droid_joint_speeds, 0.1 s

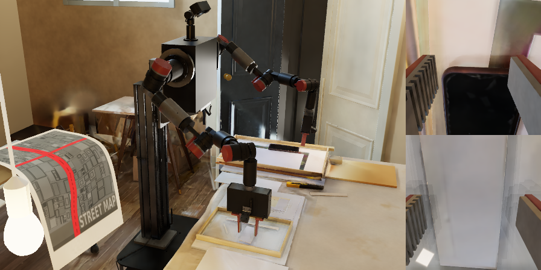R joints 149 -74 -33 -50 -39 98 39, 497 -631 37, 0 1 -100, -100 3 0, 50. L joints -144 -100 138 -45 -36 95 -45, 565 196 69, -9 0 -100, 9 -100 0, 39. Torso joints 649. Base. Head 0 58. Camera 795 -1903 853, -32 88 -34, 94 34 0

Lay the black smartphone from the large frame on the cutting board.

[0.09, -0.08, -0.08, -0.22, -0.04, 0.22, -0.03, 0.43, 0.00, 0.00, 0.00, 0.00, 0.00, 0.00, 0.00, 0.43, 0.000, 0.000, 0.000, 0.00, 0.00, 0.00]
